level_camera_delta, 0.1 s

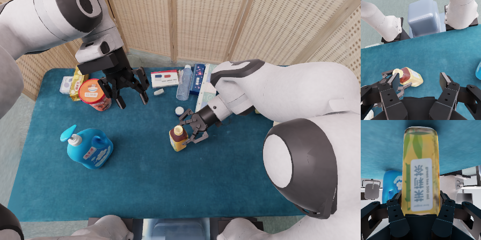R 7 729 221, -79 38 -48, 52 0 -85, 55. L -138 520 260, 30 77 -56, -94 34 -3, 68. Camera 849, 0 93 37, 100 -1 0

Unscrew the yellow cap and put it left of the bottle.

R500500500500500500460 L530504489520512505499
